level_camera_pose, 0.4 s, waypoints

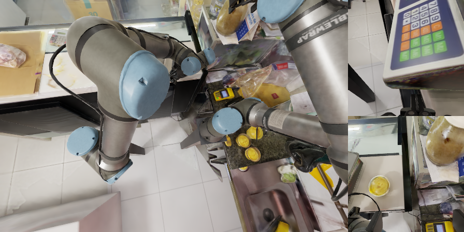R 282 326 540, -7 88 47, 99 0 15, 87. L 7 712 482, -66 75 8, 11 -1 99, 0. Camera 746, 7 95 31, 100 -7 0
R570581385493588547599500515087 L502678370434575508511499599000

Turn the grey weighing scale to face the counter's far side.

R570581385493588547599499515088 L501679370432573508511499599000
